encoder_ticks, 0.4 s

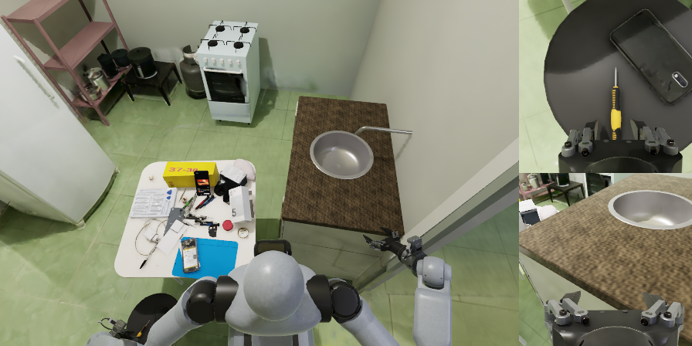R joints -132 50 110 122 51 -36 -55, 293 -451 229, 74 31 -60, 37 -93 -1, 90. L joints 103 -42 -47 -35 -4 -20 46, -54 706 -268, 16 -9 -98, -48 -88 0, 48. Camera -145 16 1328, 57 2 -82, -1 -100 -3
549,2615,3294,3432,2624,1637,1419,90,3216,1574,1514,1644,2004,1820,2576,48

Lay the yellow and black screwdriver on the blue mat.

549,2615,3294,3432,2624,1637,1419,90,3179,1569,1532,1680,2017,1806,2574,48
